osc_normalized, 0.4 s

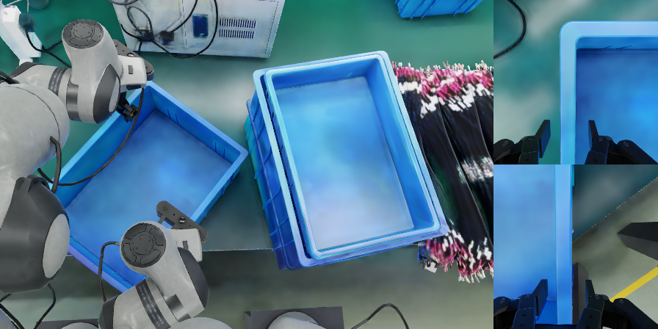R 208 55 163, 1 -1 -100, -62 -79 0, 48. L 579 170 164, 1 0 -100, -62 -79 0, 47. Camera 142 -46 1167, 28 -10 -96, -4 -100 9

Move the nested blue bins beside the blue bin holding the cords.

[0.002, -0.001, -0.028, 0.000, 0.000, 0.000, -0.08, -0.001, 0.002, -0.030, 0.000, 0.000, 0.000, -0.08]
